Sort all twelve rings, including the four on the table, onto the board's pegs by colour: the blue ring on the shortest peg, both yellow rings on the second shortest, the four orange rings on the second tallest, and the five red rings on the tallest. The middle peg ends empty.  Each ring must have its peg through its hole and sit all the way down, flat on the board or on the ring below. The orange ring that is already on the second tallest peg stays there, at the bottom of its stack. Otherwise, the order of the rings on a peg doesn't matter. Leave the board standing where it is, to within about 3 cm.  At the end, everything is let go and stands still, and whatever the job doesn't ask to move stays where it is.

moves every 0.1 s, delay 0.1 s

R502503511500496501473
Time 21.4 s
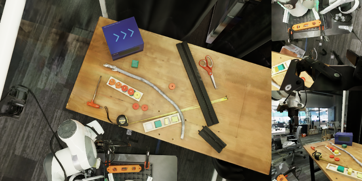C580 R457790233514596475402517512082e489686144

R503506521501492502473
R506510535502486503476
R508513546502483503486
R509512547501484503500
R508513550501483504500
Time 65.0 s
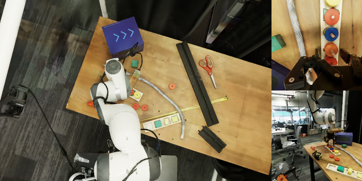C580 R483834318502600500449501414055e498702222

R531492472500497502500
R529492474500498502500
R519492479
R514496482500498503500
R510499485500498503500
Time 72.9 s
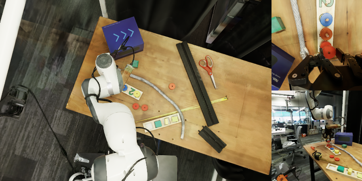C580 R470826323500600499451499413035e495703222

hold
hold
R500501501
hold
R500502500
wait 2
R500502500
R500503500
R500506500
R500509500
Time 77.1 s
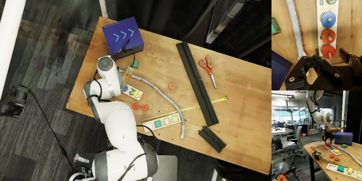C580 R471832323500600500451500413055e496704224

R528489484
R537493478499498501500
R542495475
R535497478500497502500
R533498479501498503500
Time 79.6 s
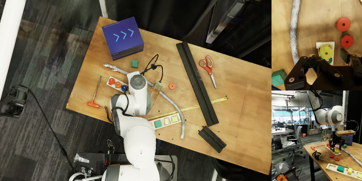C580 R507835303502600499453500412055e504696212

R497505508501498503500
R497505508501498503500
R497505507
R498503506
R498501506
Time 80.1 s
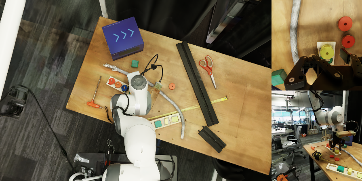C580 R506836303500600500454500411055e505696213

R498500505
R498499503
hold
hold
hold
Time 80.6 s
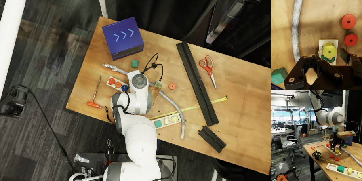C580 R506836305499600500454500411055e505697214

R501499498
R501499498
R500499498
hold
hold
hold
R500499498
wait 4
R500499500500500499464
R500500501500500499464
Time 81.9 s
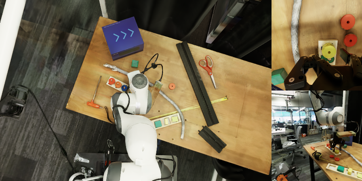C580 R506836305499600500454499411052e505697214

R500500501500500499468
R500500501500500499478
R500495501500500499485
R500490500500500499485
R495484503500501499485
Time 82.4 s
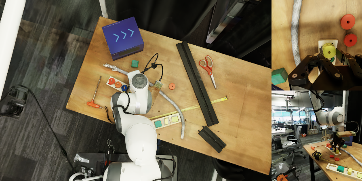C580 R506836305499600500454499411035e505696213

R489480505
R484484507
R481489508
R482495507
R485499506
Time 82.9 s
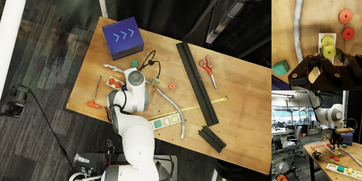C580 R502831307500600500455500411035e504695212

R488500506
R492501505
R494504504
R495508504
R494511505
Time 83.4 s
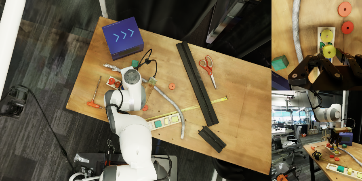C580 R498830308500600500455500411035e503696212

R494512505
R496510506
R498508506
R499507506
R499506506
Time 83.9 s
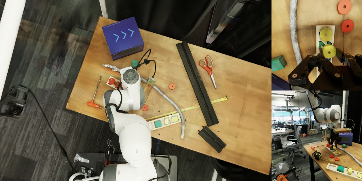C580 R497831308499600499455499411035e502696213

R499506506
R500505505
R501504504
R503503503
R503501502
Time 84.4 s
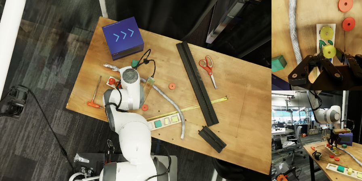C580 R496832309499600499453499412035e503697215

R502500501
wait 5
R500500499
hold
R500501499
hold
R500501500
R500502500
R500502499
R500502499
R500503499
R500503499
R500502499
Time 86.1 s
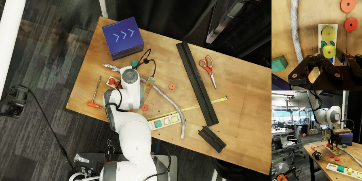C580 R497833309500600500454500411035e503697215

R500502499
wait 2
R500501500
hold
R500501500
R500502499
R500503499
R500506498
R500507498
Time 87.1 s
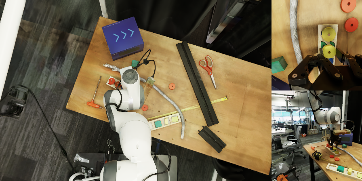C580 R497834309500600500454500411035e503698216

R500509498
R500510498
R500507498
R500506499
R500505499
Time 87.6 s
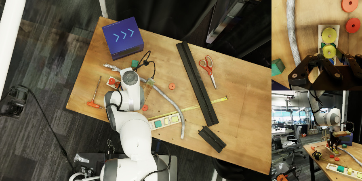C580 R497838308500600500454500411035e503699217

R500503499
hold
hold
hold
hold
R500499500500500500520
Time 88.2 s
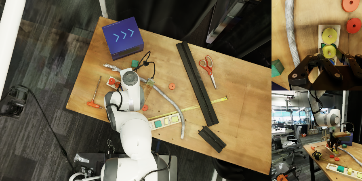C580 R497838308500600500454500411035e503699217

R500499500500500500520
R502494499500500500520
R504490498500500500511
R512487494
R519485490
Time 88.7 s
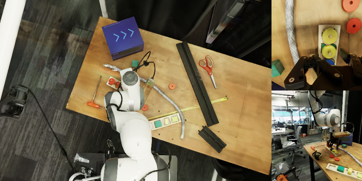C580 R497838309500600500453500412055e503699217

R519486489
R519490486
R516493486
R514496487
R512496488
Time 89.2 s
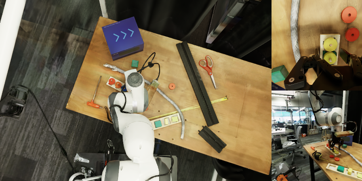C580 R504837306501600500452501412055e504698215

R509496491
R505497493
R503500495
R502502496
R502503497
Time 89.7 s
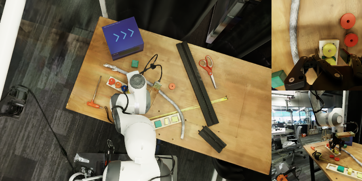C580 R506838304501600500452500412055e505697215

R502502498
R502501499
hold
hold
hold
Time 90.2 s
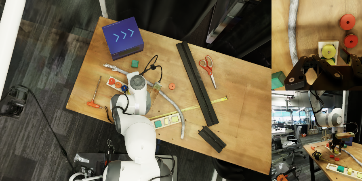C580 R506839304501600500453500412055e505697215

hold
hold
R497499500
R496499500
R496499500
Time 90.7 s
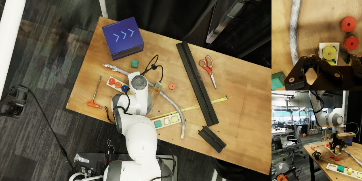C580 R507838304501600500454500411055e506697214

R498500500
hold
hold
hold
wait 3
R499500500500501500464
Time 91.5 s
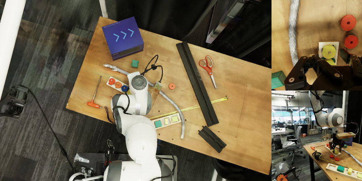C580 R506838304500600500454500411055e506697214

R499500500500501500464
R499500500500501500468
R499500500500501500478
R500494498500501500485
R500489497500501500485
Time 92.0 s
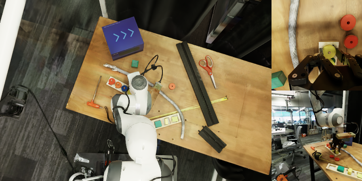C580 R506838304500600500453500412035e506697214

R499483496500500500485
R500478494
R494475498
R488475501
R489479500
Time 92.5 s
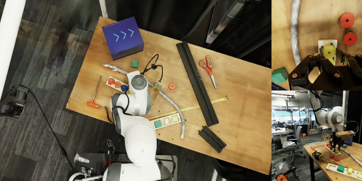C580 R504834305499600502453501412035e505696212

R487485503
R488489505
R488492507
R488493507498502499490
R490495507498502499490
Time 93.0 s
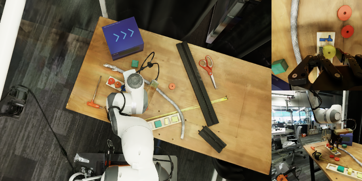C580 R500832306499600502454501411035e504695211

R492499506497502499490
R494502506497501499490
R495505506497501499490
R496506506498501499490
R498504505498501498490
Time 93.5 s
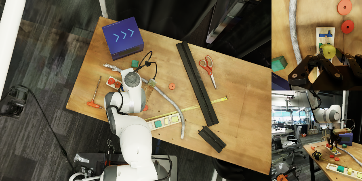C580 R497832307498600502454501411035e503696212

R499502505
R500500505
R501499505
R502499505
R502499504
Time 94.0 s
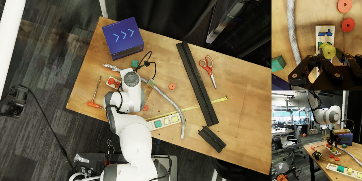C580 R496833308498600501453500412035e503696213

R503500502
R503500501
R502501500
hold
hold
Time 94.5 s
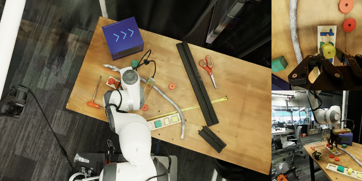C580 R497833309500600500453500412035e503697214

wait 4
R500499500
R500499501
R499499501
R499500502
R499500502
hold
hold
R500501501
R500502501
R500502501
R500502501
hold
R500501500
R500501500
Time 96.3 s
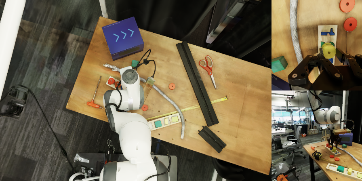C580 R497833309500600500453500412035e503697215

hold
R500501500
hold
R500502500
hold
R500502500
R500503500
R500504500
R501506499
R501506499
R501506499
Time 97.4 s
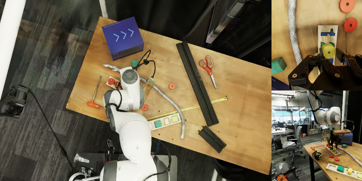C580 R497835308500600499453499412035e503698216

R500505500
R500503500
R500502501
hold
hold
hold
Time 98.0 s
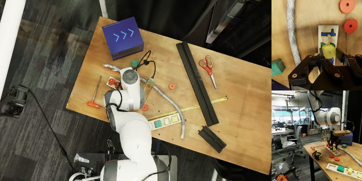C580 R497836308500600499453499412035e503698216

hold
hold
hold
R499500498
R499500498
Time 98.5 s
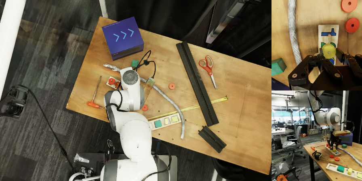C580 R497836309500600500453500412035e503698216

R500500498
R500500498
R500499498500500500520
R500499498500500500520
R498493499500500500520
R496487501500500500511
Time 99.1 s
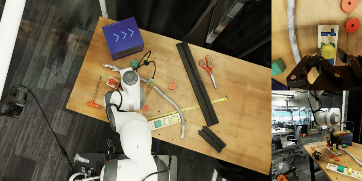C580 R497837308500600500453500412053e503698216

R488484508
R481484511
R481486511
R482494511
R487499509
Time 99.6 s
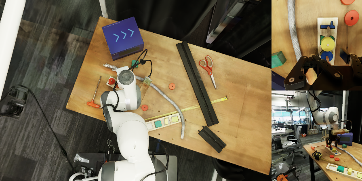C580 R491834311500600503453502412055e501698216

R490503509497500501500
R492506509497500501500
R494506509497500501500
R496507508
R498508508
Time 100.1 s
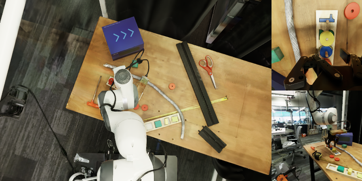C580 R489835311500600502454502411055e500699217

R499509508
R499509508
R499508508
R499505509
R499502510
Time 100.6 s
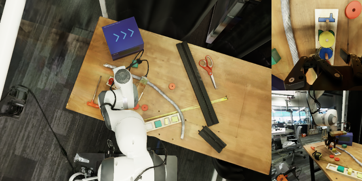C580 R488838311500600500454500411055e501700219

R499501510
R499500510
R499501509
R500501508
R500501504
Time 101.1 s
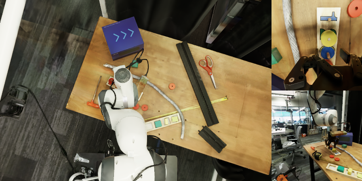C580 R488838313500600501453501411055e501701220

hold
hold
R500499498
R500498498
R500499498
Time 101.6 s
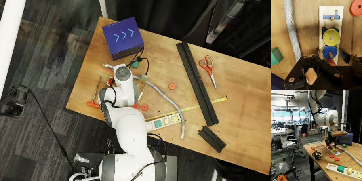C580 R488839314499600500453500412055e501702221

hold
hold
hold
hold
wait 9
R500500499500499499464
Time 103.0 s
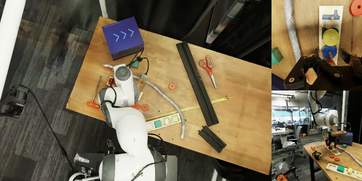C580 R488838314499600500453500412055e501702221

R500500500500499499465
R500500500500499500468
R499500500500500500478
R500494499500500500485
R500487498500500500485
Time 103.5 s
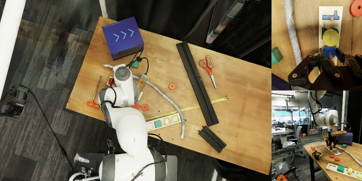C580 R488838314500600500454500411035e501701220

R500479496500500500485
R500473494
R501472493
R501473493
R509479490
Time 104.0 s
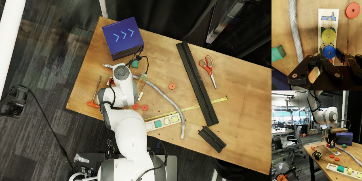C580 R489831313502600500454501411035e501698217

R516485487
R527492483
R535495480
R530497483
R528498485501499503490
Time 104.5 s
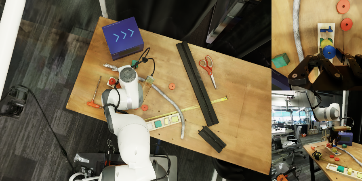C580 R500828308502600499453500412035e502695212

R523499487501499503490
R519499490502499503490
R512505495502499503490
R506508499503499502490
R501511502503499502490
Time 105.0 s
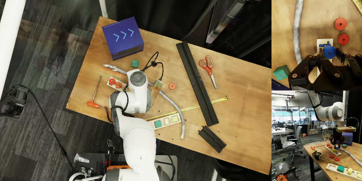C580 R507829303502600497453498412035e504694209

R499512504503499502490
R499512506503499502490
R499513508503499502490
R499514509503499502490
R499515509503499502490
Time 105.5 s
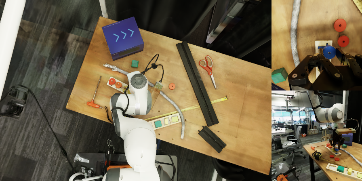C580 R507832302501600498453499412035e505694210

R499513509503499502490
R499510509502499501490
R500507509
R500505509
R500504510503499501490
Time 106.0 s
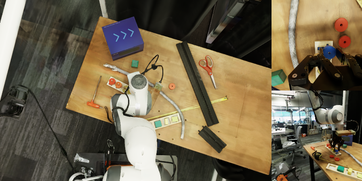C580 R506834301501600498453498412035e505695211

R500504510503499501490
R500504508
R499504506
R499502504
R499500504
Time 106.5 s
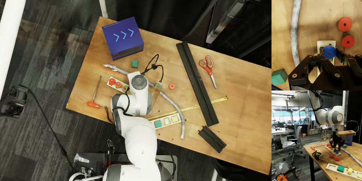C580 R507835303501600500454500411035e505696212

R499499503
R499499502
hold
hold
hold
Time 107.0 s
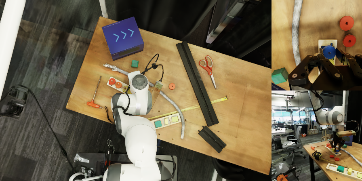C580 R507835304500600500454500411035e505696213

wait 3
R501500499
hold
R502501499
R502501499
R502501499
hold
hold
R501501499
hold
R500501500
R500501500
R500501500
R500501500
R500501500
R500502500
hold
hold
R501502501
R501502501
R500503501
R500504500
R500506499
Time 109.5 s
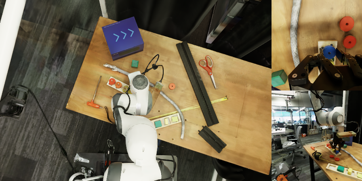C580 R507837304499600500454499411035e506697213

R500506498
R500505498
R500504498
R500502498
hold
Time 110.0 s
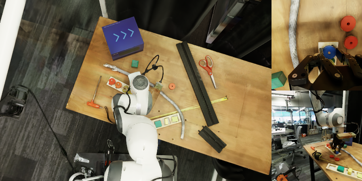C580 R507838303499600500454499411035e506697214

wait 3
R501500498
R501500498
R501500498
R500500498
R500500497
R500499497500501499520
